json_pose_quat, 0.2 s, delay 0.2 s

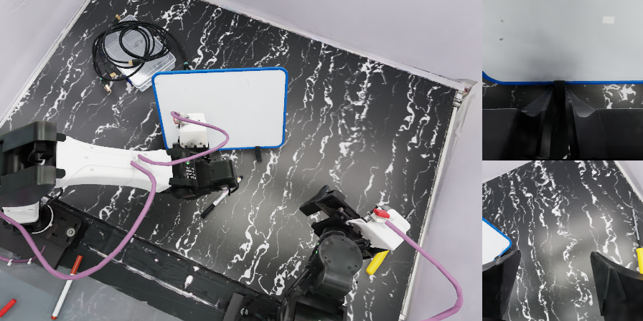R 265 -313 193, 92 -20 -33, -28 -93 -23, 88. L 290 33 24, 68 33 -65, 43 -90 -1, 15. Camera 84 -164 822, 28 11 -95, 39 -92 1
{"right": {"position": [0.265, -0.313, 0.193], "rotation": [0.011, -0.795, 0.185, -0.578], "gripper": 0.088}, "left": {"position": [0.290, 0.033, 0.024], "rotation": [0.097, -0.886, -0.199, -0.408], "gripper": 0.015}}

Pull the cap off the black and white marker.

{"right": {"position": [0.257, -0.292, 0.185], "rotation": [0.048, -0.810, 0.102, -0.575], "gripper": 0.042}, "left": {"position": [0.282, 0.028, 0.035], "rotation": [0.094, -0.886, -0.199, -0.407], "gripper": 0.042}}
